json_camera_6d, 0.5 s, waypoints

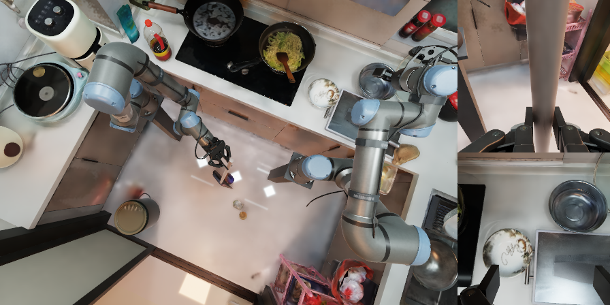R 612 -285 838, 20 -33 92, 92 38 -6, 88. L -4 67 1077, 56 70 45, -70 69 -19, 21. Camera 2030, 0 -15 -99
{"right": {"position": [0.612, -0.285, 0.838], "rotation": [0.329, -0.863, -0.384, 0.923, 0.379, -0.060], "gripper": 0.088}, "left": {"position": [-0.004, 0.067, 1.077], "rotation": [0.446, 0.209, -0.870, -0.701, 0.687, -0.194], "gripper": 0.021}}

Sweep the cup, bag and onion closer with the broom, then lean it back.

{"right": {"position": [0.668, -0.247, 0.873], "rotation": [0.551, -0.767, -0.328, 0.796, 0.602, -0.071], "gripper": 0.088}, "left": {"position": [-0.018, 0.074, 1.057], "rotation": [0.446, 0.210, -0.870, -0.701, 0.687, -0.193], "gripper": 0.000}}
